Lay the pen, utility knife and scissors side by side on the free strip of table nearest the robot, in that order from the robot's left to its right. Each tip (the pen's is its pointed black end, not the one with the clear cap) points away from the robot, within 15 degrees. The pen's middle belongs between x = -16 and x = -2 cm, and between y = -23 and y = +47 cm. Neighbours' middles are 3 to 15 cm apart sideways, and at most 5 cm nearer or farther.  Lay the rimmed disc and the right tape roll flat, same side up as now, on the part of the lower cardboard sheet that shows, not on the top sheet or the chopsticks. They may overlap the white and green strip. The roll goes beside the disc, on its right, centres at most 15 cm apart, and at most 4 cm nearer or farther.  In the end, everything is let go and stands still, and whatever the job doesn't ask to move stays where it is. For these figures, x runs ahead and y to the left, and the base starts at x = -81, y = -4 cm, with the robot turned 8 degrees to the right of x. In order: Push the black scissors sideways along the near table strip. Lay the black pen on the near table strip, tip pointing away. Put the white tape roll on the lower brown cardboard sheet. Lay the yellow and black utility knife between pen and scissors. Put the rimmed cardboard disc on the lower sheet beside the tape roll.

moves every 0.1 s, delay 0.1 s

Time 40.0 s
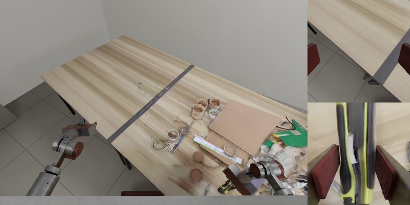C550 R612744297501600500549500413035e632648220 L396700378499566575600499502084e393654239 E500550

hold
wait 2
R486507485500492500490e497500491
R453521449499475499490e489498471
R426526421499463500490e484496457
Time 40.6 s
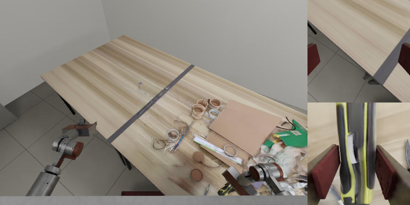C550 R611745294501600500553499415035e633647218 L396700378499566575600499502084e393654239 E500550

R434516432500469502490e486495463
R470505469500487501490e494497483
R493501494
hold
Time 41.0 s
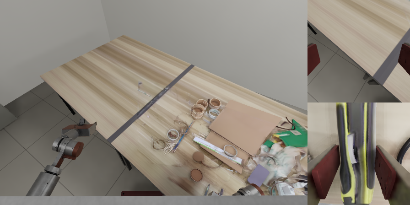C550 R587752269500600499582499443035e627646205 L396700378499566575600499502084e393654239 E500550

hold
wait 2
R501503500
R501507500
R500508500
